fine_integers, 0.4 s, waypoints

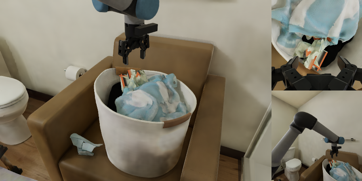R 662 -212 123, 0 1 -100, -88 48 1, 85. Camera -34 -466 467, 78 28 -56, 33 -94 0
66229,-21247,12276,15978,-27043,-136,8483

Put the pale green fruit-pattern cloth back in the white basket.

66220,-21242,12496,15988,-27058,-89,8500
